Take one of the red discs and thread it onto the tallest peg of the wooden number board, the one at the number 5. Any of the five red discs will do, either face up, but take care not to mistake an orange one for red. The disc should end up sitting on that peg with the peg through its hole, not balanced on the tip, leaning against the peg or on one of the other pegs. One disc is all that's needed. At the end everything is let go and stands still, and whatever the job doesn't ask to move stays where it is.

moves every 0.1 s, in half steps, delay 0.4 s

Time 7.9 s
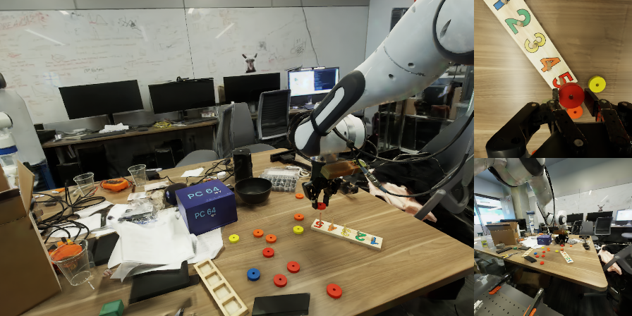C519 R561611424498600500405498469035e582489320

R507498504
R504500501
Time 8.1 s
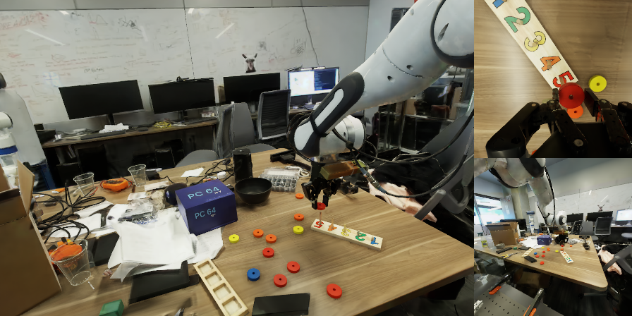C519 R561611425498600500405498469035e582490321

hold
hold
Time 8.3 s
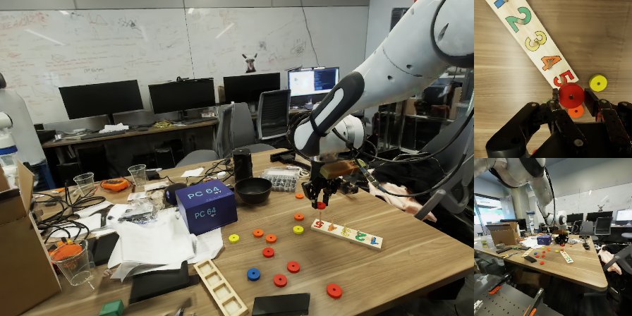C519 R562611425499600500405499470035e582490321

hold
hold
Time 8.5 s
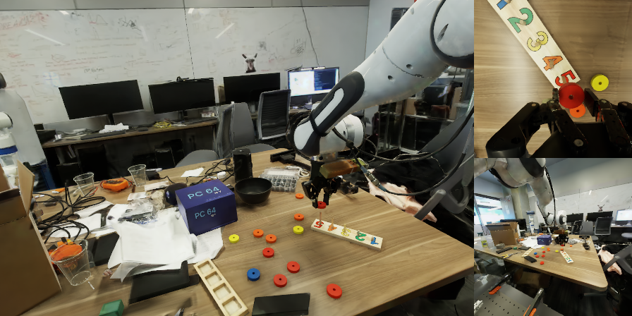C519 R562611425500600500405500470035e582490321

hold
hold
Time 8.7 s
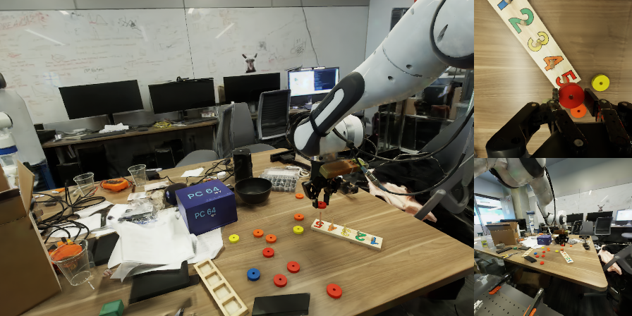C519 R562611425500600500404500471035e582490321

hold
R500506500
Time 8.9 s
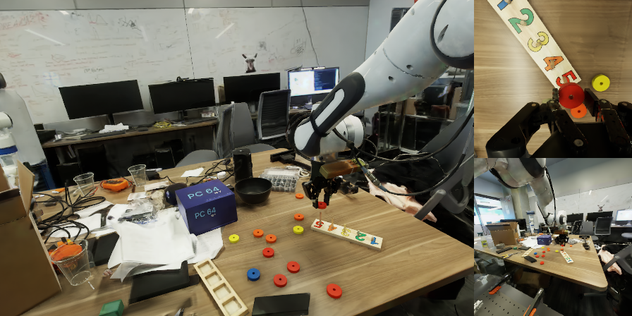C519 R562611425500600500404500471035e582490321

R500512500
R500520500
R499526502
R499528504
R498526506
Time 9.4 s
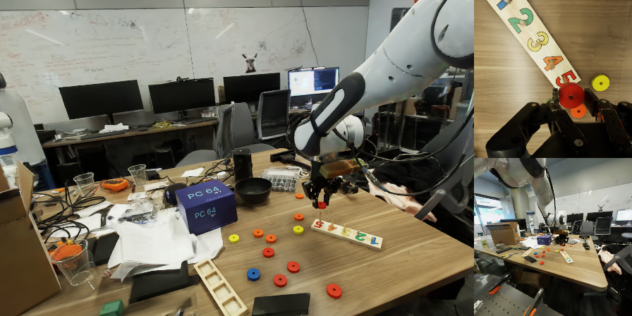C519 R562611425500600500404500471035e583490321

R499522507
R499518510
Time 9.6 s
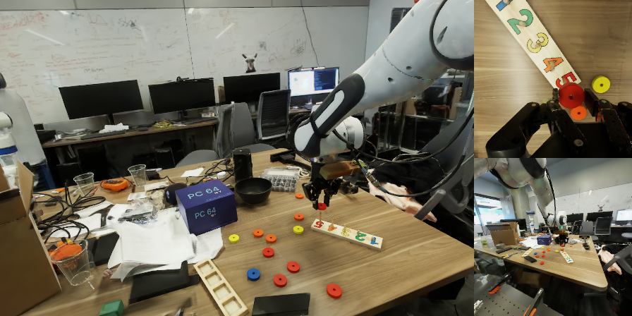C519 R562612425500600499404500471035e582491321

R499512510
R499508510
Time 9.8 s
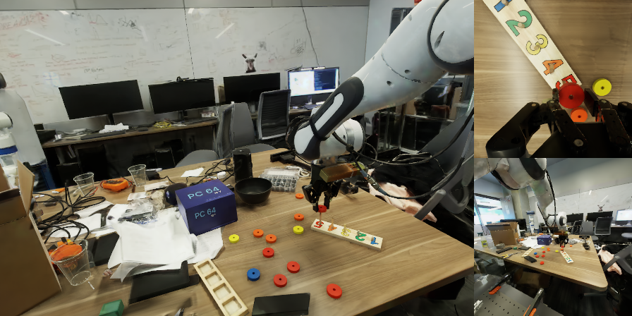C519 R562614424500600498404499471035e582492322

R499506510
R498504511
